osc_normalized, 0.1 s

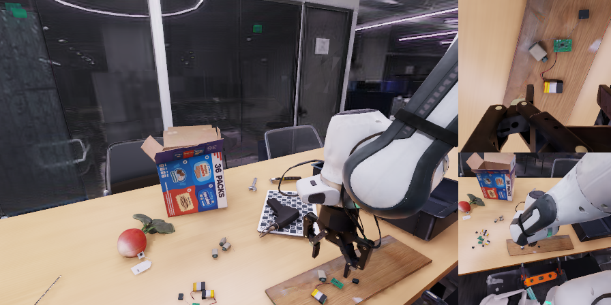R 344 91 96, 0 0 -100, -99 -17 0, 71. Camera 106 480 506, 83 -46 -32, -49 -87 -2

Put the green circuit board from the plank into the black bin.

[-0.004, 0.054, -0.047, 0.000, 0.002, -0.012, -0.18]
